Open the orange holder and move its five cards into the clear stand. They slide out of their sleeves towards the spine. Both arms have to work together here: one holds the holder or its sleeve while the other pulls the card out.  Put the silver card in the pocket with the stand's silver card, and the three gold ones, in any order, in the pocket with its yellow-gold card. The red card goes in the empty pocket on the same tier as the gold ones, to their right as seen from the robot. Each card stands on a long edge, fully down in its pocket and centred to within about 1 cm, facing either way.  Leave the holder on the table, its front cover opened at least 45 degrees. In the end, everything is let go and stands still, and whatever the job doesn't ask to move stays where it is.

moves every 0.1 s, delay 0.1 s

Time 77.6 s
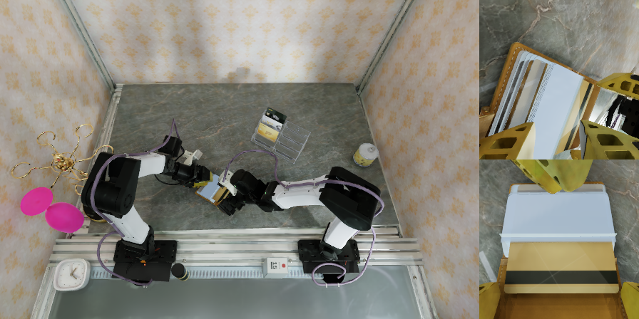C560 R495738344444576533552501585084 L481735354578563499563422503027

R515492491498501496490 L497509494499500504500
R513479492499504499490 L499502498501500501500
R513470492501507502490 L500496501503500500500
R513464492503512505490 L501490502503500499500
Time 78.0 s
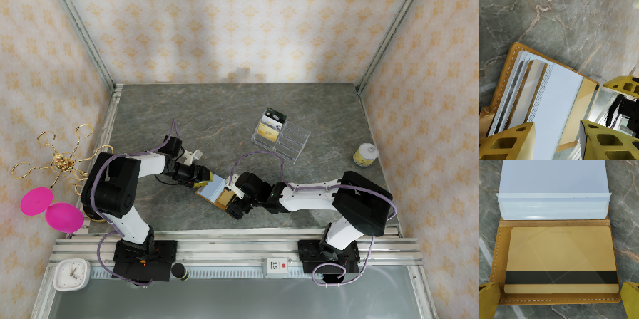C560 R503737340450581532553500585084 L481735354578563499563422503027

R515466491504516506490 L503484503504500499500
R517475492504520505490 L504480502504500499500
R517481495504521505490 L506476503504500499500
R512487500503518505490 L506475503503499498500
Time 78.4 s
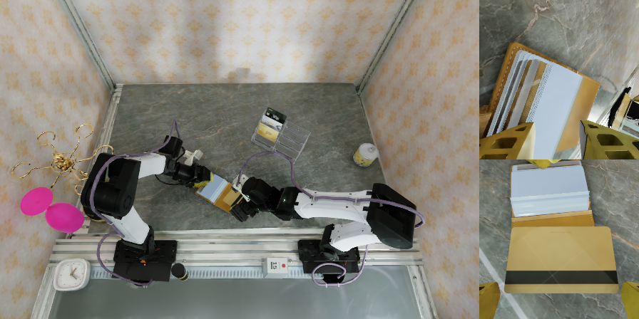C560 R508727336452578540562499578084 L481735354577564499564423502027

R510488503503518505490 L507473504502499497500
R507487503504518506490 L507472504503499497500
R506487501505517507490 L508471505503499496500
R503486502505514508490 L508471507504499496500
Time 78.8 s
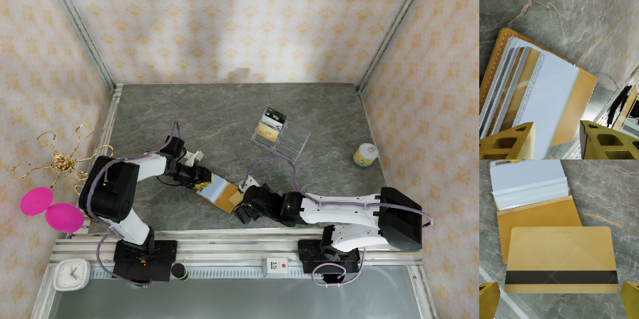C560 R513726334459578547573497569084 L482734352576565498565424503027

R503487504504515508490 L508471507504499496500
R502488504504515507490 L508471506503499496500
R502489502505516507490 L509470505503499496500
R501488502505516508490 L509470505503499496500
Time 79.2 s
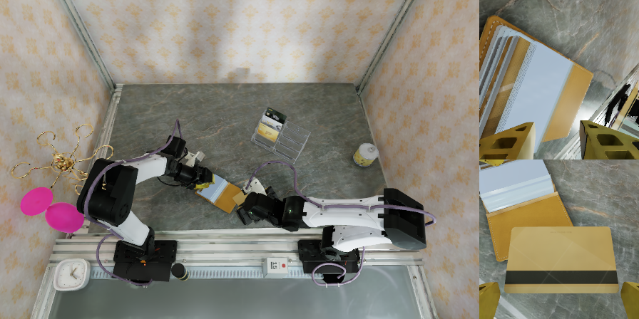C560 R516725333464577553580496560084 L483732351575566497566425505027

R499487504505513508490 L508472506504499496500
R497488506504510508490 L507474508504499495500
R494488506504507507490 L506475510505499495500
R492488505504505507490 L506476510505500495500
